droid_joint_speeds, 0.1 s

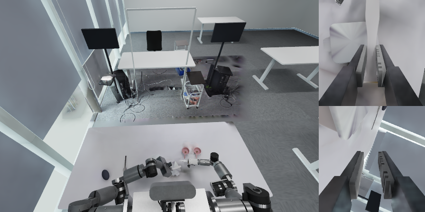R joints 129 -91 83 26 90 -70 -42, 424 -168 106, 20 96 -20, -30 25 92, 15. L joints -113 -110 162 -82 -20 72 -9, 330 -64 178, 7 -57 -82, -93 -33 15, 10. Camera -61 43 1345, 70 -3 -72, -5 -100 -1

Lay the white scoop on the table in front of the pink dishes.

[0.34, -0.06, -0.85, 0.77, -0.29, -0.51, -0.46, 0.83, 0.00, 0.00, 0.00, 0.00, 0.00, 0.00, 0.00, 1.00]
